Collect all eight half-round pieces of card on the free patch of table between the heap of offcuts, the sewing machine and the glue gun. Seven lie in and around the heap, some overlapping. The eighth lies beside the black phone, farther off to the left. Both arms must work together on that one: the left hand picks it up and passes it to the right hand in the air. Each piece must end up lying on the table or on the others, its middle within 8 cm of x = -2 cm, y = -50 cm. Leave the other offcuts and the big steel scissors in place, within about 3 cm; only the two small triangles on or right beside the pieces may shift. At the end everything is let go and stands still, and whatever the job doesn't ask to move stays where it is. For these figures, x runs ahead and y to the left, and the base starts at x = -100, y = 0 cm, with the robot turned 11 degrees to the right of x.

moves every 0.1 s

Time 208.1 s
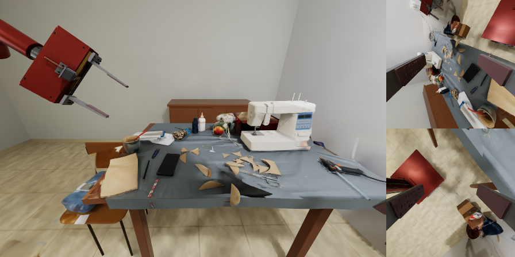C523 R603573296479596520569500572094e658509227 L447516344580560504444577469094e366501285 E500523

B517510500
B517510500
B517510500
B517509500
B516509500
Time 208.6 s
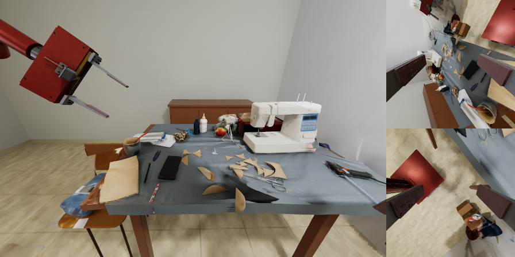C523 R602576296479596520568500573094e658512229 L446519343580560505445577468094e365504283 E500523

B516509500
B516509500
B516509500
B516509500
B517509500
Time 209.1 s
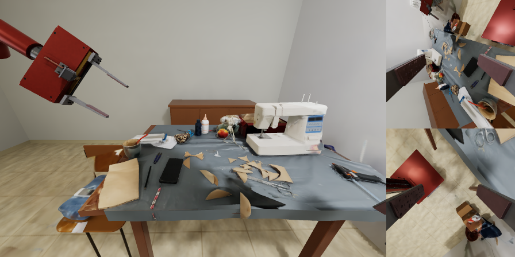C523 R604574298479596520569500572094e660510229 L449517346580560504444577469094e367502286 E500523

B517509500
B517509500
B516509499
B516509500
B516509500
